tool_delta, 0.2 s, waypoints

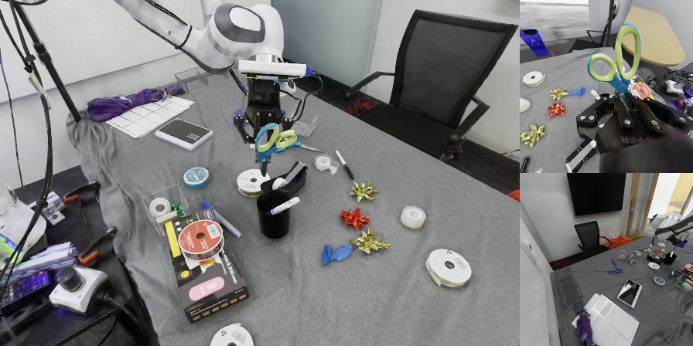R -18 400 507, -5 61 -79, -99 -12 -3, 21. Camera 628, -4 66 75, 100 6 0

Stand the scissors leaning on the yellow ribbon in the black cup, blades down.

R506488507506518494479
